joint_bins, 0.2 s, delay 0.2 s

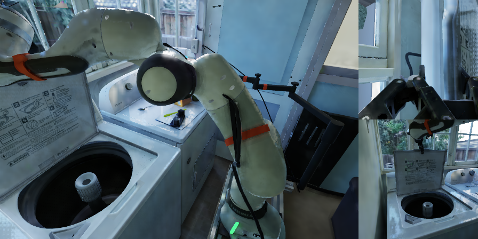R joints 8 38 15 -53 -49 111 -51, 832 101 404, 54 -44 -72, -78 6 -62, 45. Camera 43 437 647, 35 -76 -55, -91 -42 0

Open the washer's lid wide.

129 128 126 128 129 129 128 131
